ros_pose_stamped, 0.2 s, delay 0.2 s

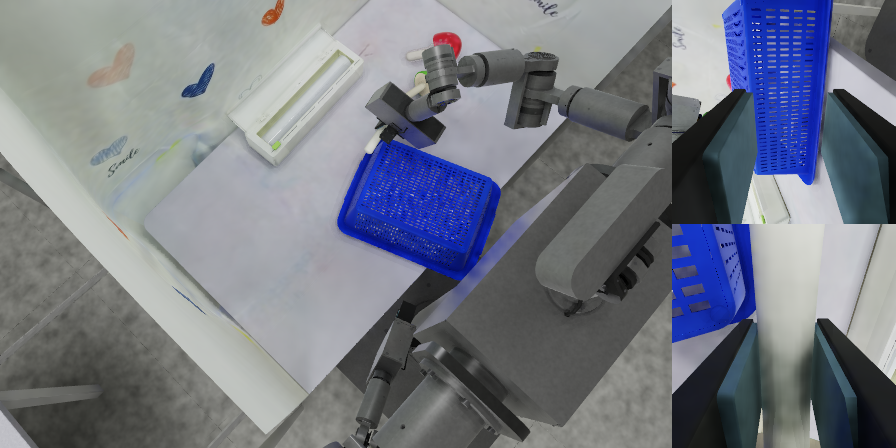R 431 -191 142, 38 2 -92, 90 21 38, 18. L 113 90 129, 31 -85 -42, -15 39 -91, 28. Camera 142 271 1234, 18 -19 -96, -72 -69 0
right_pose: {position: {x: 0.4309, y: -0.1909, z: 0.1420}, orientation: {x: 0.615, y: 0.763, z: 0.132, w: 0.145}}
right_gripper: {position: 0.0180}
left_pose: {position: {x: 0.1133, y: 0.0900, z: 0.1294}, orientation: {x: -0.152, y: 0.828, z: -0.532, w: 0.092}}
left_gripper: {position: 0.0278}

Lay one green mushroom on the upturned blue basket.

right_pose: {position: {x: 0.3557, y: -0.1354, z: 0.1453}, orientation: {x: 0.557, y: 0.810, z: 0.123, w: 0.139}}
right_gripper: {position: 0.0050}
left_pose: {position: {x: 0.1117, y: 0.0913, z: 0.1270}, orientation: {x: -0.151, y: 0.828, z: -0.533, w: 0.090}}
left_gripper: {position: 0.0283}
